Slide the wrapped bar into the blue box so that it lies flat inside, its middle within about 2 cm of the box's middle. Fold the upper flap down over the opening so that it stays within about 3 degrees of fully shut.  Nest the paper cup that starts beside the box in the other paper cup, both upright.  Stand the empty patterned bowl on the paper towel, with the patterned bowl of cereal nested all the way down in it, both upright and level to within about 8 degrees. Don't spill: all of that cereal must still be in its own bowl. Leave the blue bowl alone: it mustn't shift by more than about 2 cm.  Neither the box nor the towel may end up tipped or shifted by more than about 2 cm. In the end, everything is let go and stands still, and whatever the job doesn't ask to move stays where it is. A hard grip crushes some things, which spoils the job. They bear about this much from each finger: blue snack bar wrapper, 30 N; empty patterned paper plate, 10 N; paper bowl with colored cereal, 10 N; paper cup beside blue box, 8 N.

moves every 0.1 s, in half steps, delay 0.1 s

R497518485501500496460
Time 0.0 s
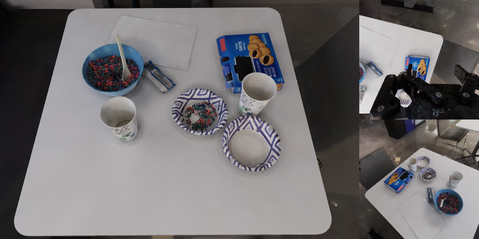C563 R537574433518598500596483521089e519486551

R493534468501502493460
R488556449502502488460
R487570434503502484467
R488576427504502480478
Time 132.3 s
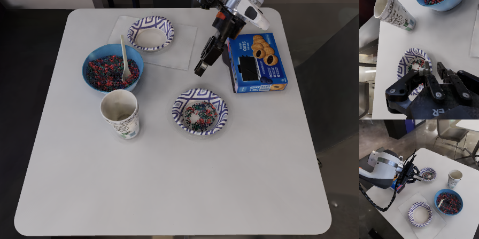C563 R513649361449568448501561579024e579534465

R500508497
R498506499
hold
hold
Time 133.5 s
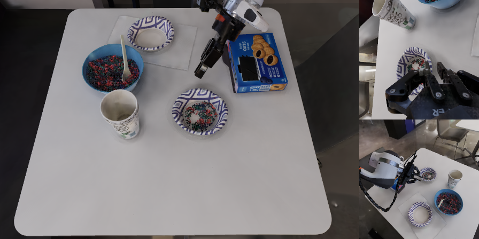C563 R513650361450569448502561579024e580538465

R495530488489500504500
R496544476483502504500
R500550463481500505500
R500540466482500506500
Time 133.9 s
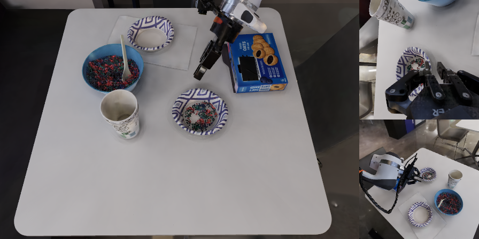C563 R512654360450568445503564577024e584548466

R498534465485498506500
R498526465486498504500
R498520465487498503500
R497512472489500501500
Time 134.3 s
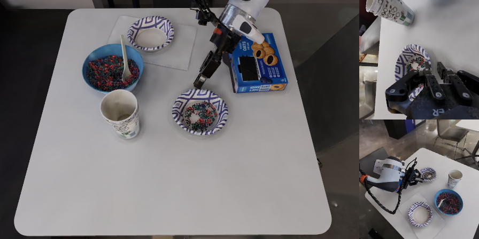C563 R512659356449563442502569573024e587561467

R498512475490500502500
R498512477492500501500
R500512479492500501500
R498510480492500501500
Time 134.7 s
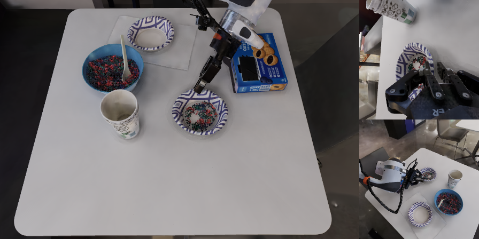C563 R512661354449562440501571571024e587566467

R495512481494500501500
R496510483e495508496
R494508485e494502495
R493508489497500500493
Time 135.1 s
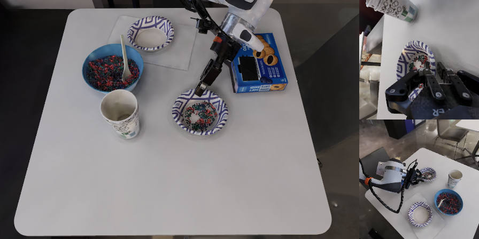C563 R513662352450560438501572569024e587568467

R488510495499502502493
R488508498500502503494
R490508499
R490508499500502503493
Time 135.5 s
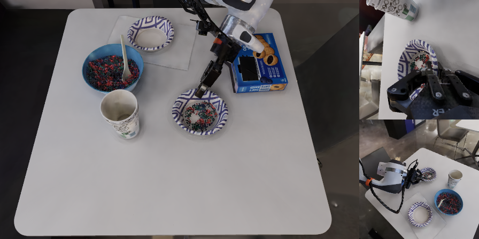C563 R513662351450560437501573569017e587569467

R491508498500502503493
R492508501500502503494
R494504501
hold
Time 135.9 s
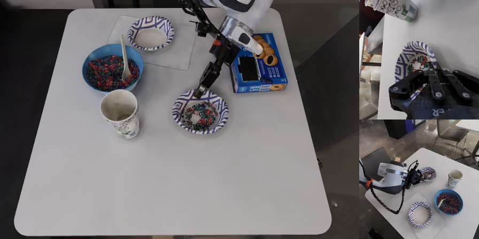C563 R512663351449560438501573569010e586569466

hold
hold
hold
hold
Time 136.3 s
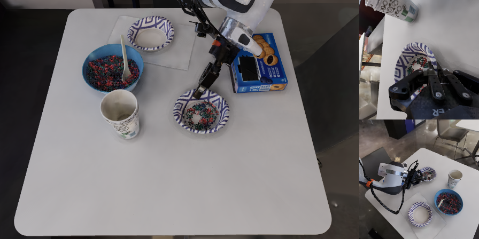C563 R512663351449559438501573569010e586569466

hold
hold
hold
hold
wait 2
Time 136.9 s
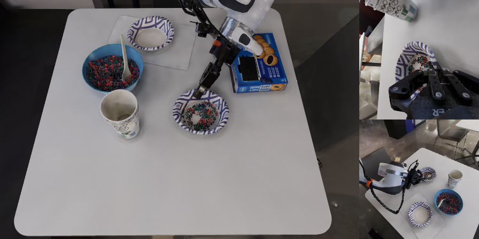C563 R512663350449559438501573569010e586568466

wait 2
R499496502
R499494502
R499490502
R500486500
R500478500
R500470500
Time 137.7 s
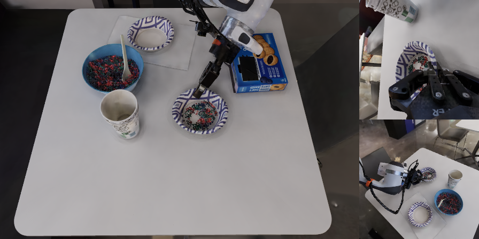C563 R512663351449560438502573569010e586567466

R500458500
R500450500
R500458500
R502468501
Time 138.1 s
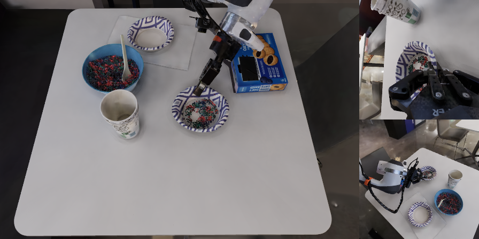C563 R512659350449560438502573569010e586564466

R500480503
R500488503
R499490502
R502492501
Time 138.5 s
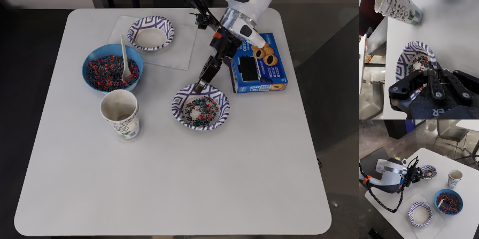C563 R512657351449560438503573569010e586561466

R501490498
R501492498
R503494500
hold
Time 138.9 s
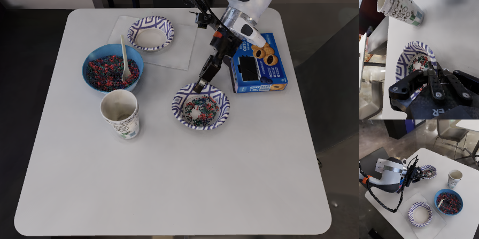C563 R512656351449560438501572569010e587561466

hold
hold
hold
hold
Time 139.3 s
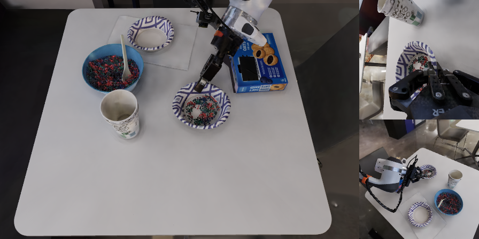C563 R512655351449560438501572569010e587561467

hold
hold
hold
hold
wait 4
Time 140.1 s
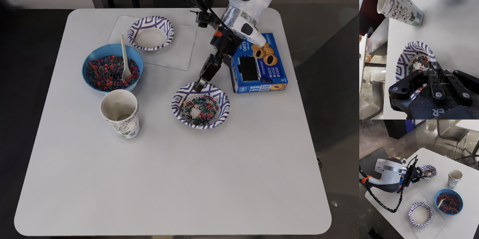C563 R512655351449560438501573569010e587562467

R503500497
R503500497
R501494511
R500488528500504500500
R496482549501506498500
R496478567503510500500
R496476580504514498500
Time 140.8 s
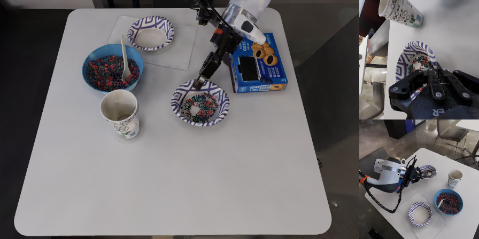C563 R511654353447559438501573568010e589561469

R497476588504520498500
R496476596504526498500
R498478600504532495500
R502486606505536494500
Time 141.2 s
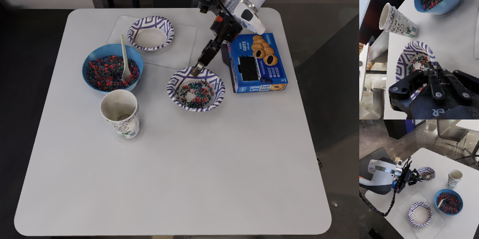C563 R509651362441557442505574567010e592556474

R504490608506538492500
R507490607506540490500
R507490607507540488500
R505490606507540488500e462374520
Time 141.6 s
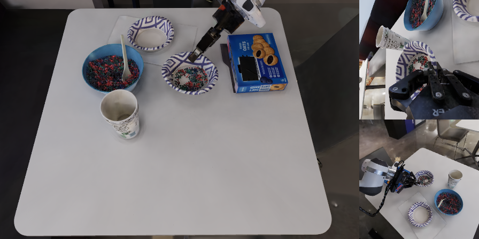C563 R508649374432555452515575565010e592542477

R502492606506540490500e464388522
R498494605508538491500
R496498604508538491500
R492498600508536491500
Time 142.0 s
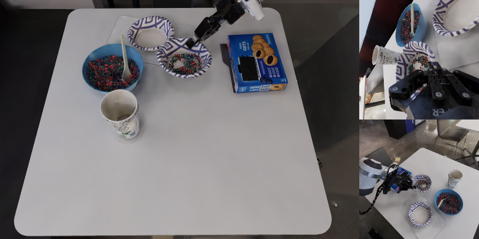C563 R506647386425556464527575560010e590531480

R487500596508536491500
R481500594508536491500
R481502588508534491500
R487504572506528490500
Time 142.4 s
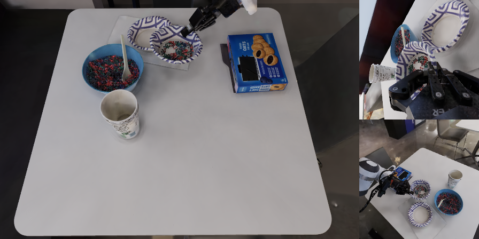C563 R502647397421556476536575555010e587525481

R489506563507524488500
R491508555507522488500
R492508550506520490500
R496508546506518490500
